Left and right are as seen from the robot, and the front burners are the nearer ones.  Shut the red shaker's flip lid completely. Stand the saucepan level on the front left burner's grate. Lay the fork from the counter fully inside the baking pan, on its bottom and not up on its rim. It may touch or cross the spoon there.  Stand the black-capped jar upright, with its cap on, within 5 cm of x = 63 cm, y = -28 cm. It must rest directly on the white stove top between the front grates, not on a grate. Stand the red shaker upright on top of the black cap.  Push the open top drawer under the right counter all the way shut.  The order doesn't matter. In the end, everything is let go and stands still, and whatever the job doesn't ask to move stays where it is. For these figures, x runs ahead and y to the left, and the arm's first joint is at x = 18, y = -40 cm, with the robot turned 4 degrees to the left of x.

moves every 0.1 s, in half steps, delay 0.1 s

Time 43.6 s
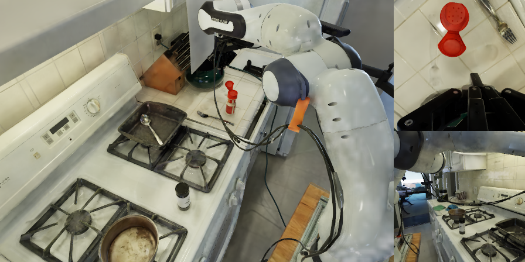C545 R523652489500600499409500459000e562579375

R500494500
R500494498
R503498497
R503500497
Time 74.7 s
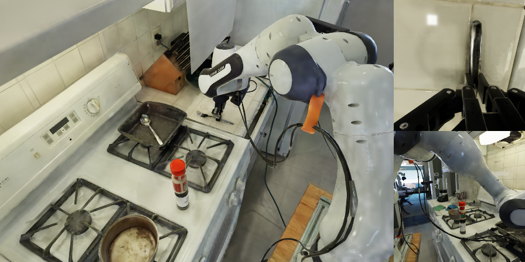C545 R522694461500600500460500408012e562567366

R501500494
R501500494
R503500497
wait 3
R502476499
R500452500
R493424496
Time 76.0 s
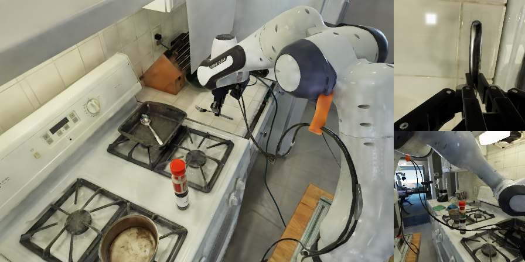C545 R518680458499600500457499410012e562561361

R435434457500522498490
R427452455499526496490
R425462454499528496490
R426466459501528496490
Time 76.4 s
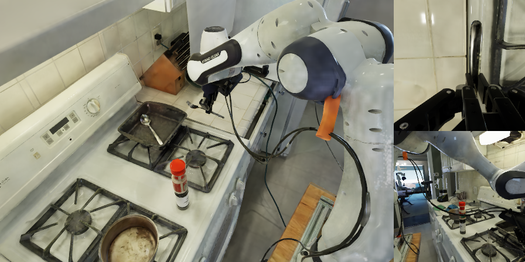C545 R506675450499600499447499415012e560558356

R424468466501528496490
R422470472501528496490
R418470481501530496490
R414470490501530496490
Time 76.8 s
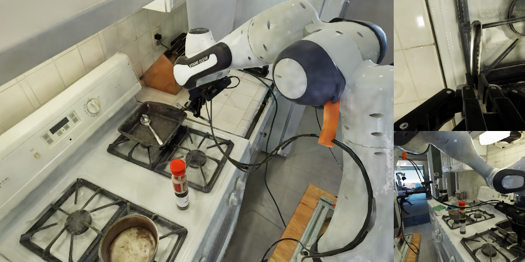C545 R495673444499600499437498422012e557558354

R406474503503530497490
R400482514503530497490
R398490520501528496490
R397496525501528496490
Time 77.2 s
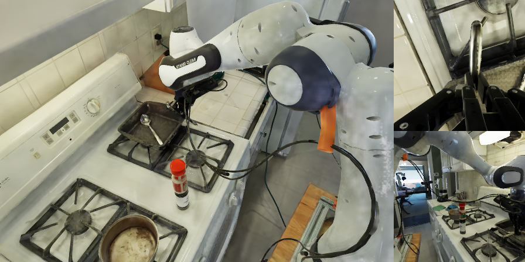C545 R480670440498600499426498433012e551561353

R394498529501528496490
R393498531501528496490
R397512532501526496490
R403528531501526496490
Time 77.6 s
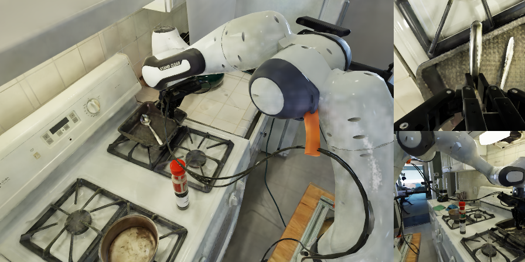C545 R467671440499600499418498442012e545568356

R429552529503518497490
R454564527503512497490
R473562524503508497490
R481550526502506499490
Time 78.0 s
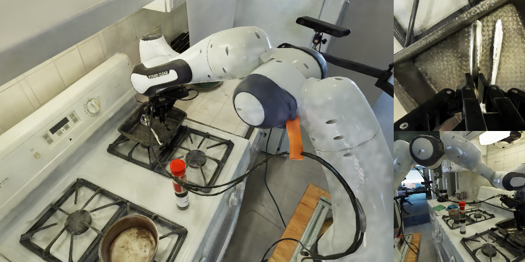C545 R462681441501600498416499446012e540575358

R481536526504504499490
R479520526504504501490
R478514521506504501490
R479512519506504501490
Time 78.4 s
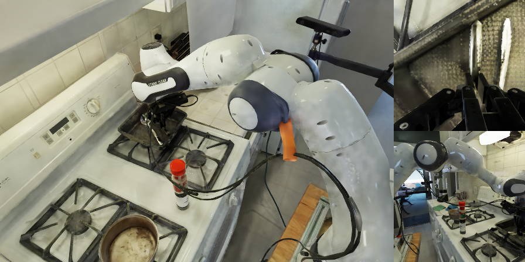C545 R462685441501600498415499447012e539578359

R480514515
R480510514
R480512514
R482512512
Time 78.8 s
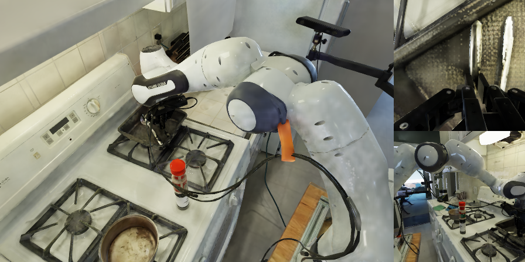C545 R461687441501600498415499447012e538580360

R482512512
R482508512
R484504513
R484500513
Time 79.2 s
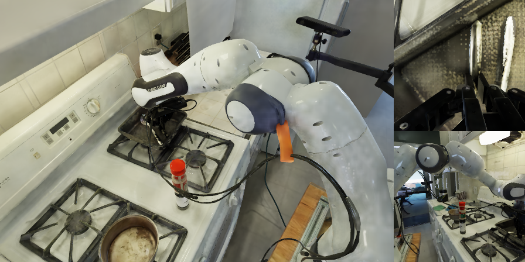C545 R461689441501600498415500447012e537580360

R486500513
R486500513
R486500513
R486500513
R489500512
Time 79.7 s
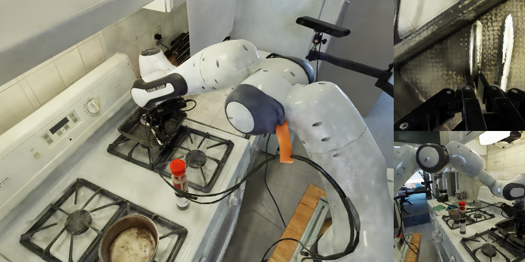C545 R460689442501600500415500448012e537581360

R492500508
R494500507
hold
hold
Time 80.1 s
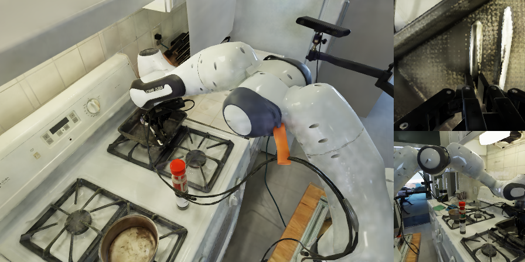C545 R459689443500600501414500448012e536582360

hold
R503500497
R505500495
R505500495
R505500495
R505500495
R505500495
R503500497
R503500497
R503500497
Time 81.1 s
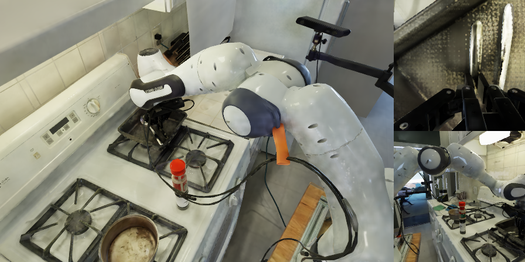C545 R459689443500600500414500448012e536582360

R503500497
R503500497
R503500497498498500514
R502500499498498500511
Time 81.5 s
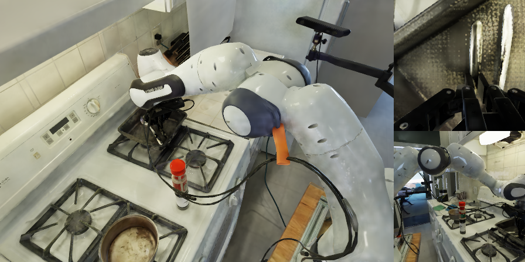C545 R459689443500600500414500448012e536582360

R502500499498498500511
hold
R497498503
R497498503
